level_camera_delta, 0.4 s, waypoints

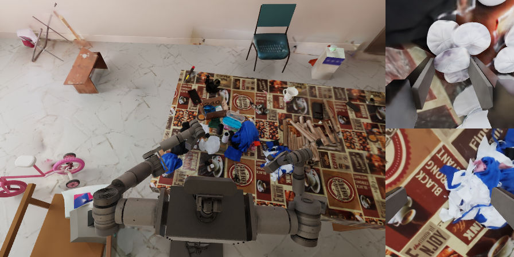R 491 1201 467, 2 96 28, 80 -18 57, 80. L 13 1312 648, 1 100 0, 51 0 86, 31. Camera 1331, 0 86 52, 100 0 0

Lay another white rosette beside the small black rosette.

R500500500500500500500 L500496499500500500490
